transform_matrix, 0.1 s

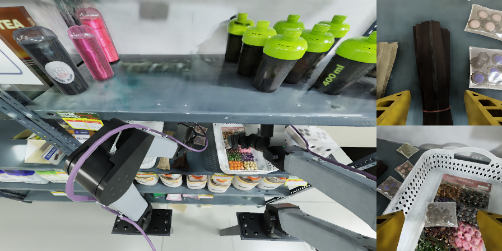R 329 -165 120, 75 28 -60, 33 -94 -2, 85. L 345 98 23, 65 -5 -76, -10 -99 -2, 60. Camera -40 55 603, 66 3 -75, 3 -100 -1
right matrix: 0.573 0.332 0.749 0.329 0.181 -0.943 0.279 -0.165 0.799 -0.024 -0.600 0.120; gripper: 0.085
left matrix: 0.753 -0.102 0.650 0.345 -0.090 -0.995 -0.052 0.098 0.652 -0.019 -0.758 0.023; gripper: 0.060

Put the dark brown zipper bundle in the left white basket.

right matrix: 0.573 0.332 0.749 0.329 0.181 -0.943 0.279 -0.165 0.799 -0.025 -0.601 0.120; gripper: 0.084
left matrix: 0.734 -0.109 0.670 0.347 -0.085 -0.994 -0.068 0.097 0.673 -0.007 -0.739 0.008
